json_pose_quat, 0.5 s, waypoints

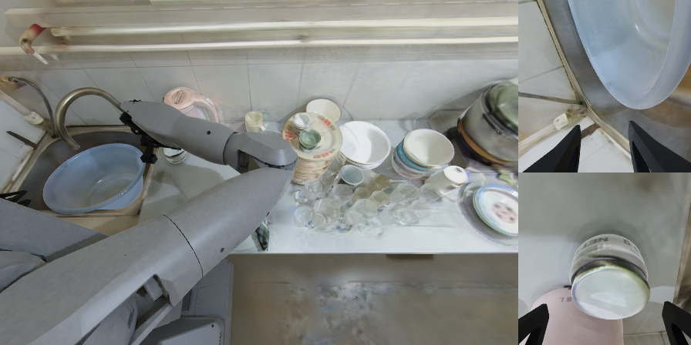R 519 -62 90, 18 -3 -98, 15 99 0, 89. L 312 416 71, 85 -7 -53, -49 27 -83, 38. Camera 39 -435 733, 49 2 -87, 1 -100 -2
{"right": {"position": [0.519, -0.062, 0.090], "rotation": [0.090, 0.074, 0.993, -0.006], "gripper": 0.089}, "left": {"position": [0.312, 0.416, 0.071], "rotation": [0.369, -0.516, 0.705, -0.317], "gripper": 0.038}}

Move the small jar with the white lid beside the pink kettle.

{"right": {"position": [0.520, -0.064, 0.090], "rotation": [0.094, 0.076, 0.993, -0.005], "gripper": 0.090}, "left": {"position": [0.312, 0.417, 0.070], "rotation": [0.364, -0.519, 0.706, -0.315]}}
